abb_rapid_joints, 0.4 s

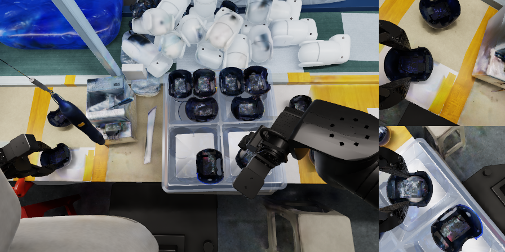R joints -33 -101 58 -135 21 -12 62, 244 -354 148, 0 0 -100, 59 81 0, 48. L joints 37 50 -1 -146 -27 65 -56, 245 302 56, 23 -15 -96, -87 -47 -13, 54. Camera 149 -200 789, 27 5 -96, 1 -100 -5
T_ROB_R: MoveAbsJ [-32.8,-100.5,58.2,-134.7,20.9,-11.5,62.0], vmax, fine, tool0;
T_ROB_R: g_MoveTo 48.5;
T_ROB_L: MoveAbsJ [36.8,49.5,-1.1,-145.6,-26.9,64.9,-55.7], vmax, fine, tool0;
T_ROB_L: g_MoveTo 53.7;

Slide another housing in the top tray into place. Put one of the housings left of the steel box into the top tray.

T_ROB_R: MoveAbsJ [-31.1,-97.3,59.8,-132.4,24.1,-10.6,61.3], vmax, fine, tool0;
T_ROB_R: g_MoveTo 24.7;
T_ROB_L: MoveAbsJ [34.9,47.9,-3.9,-140.8,-26.7,61.7,-53.2], vmax, fine, tool0;
T_ROB_L: g_MoveTo 25.2;
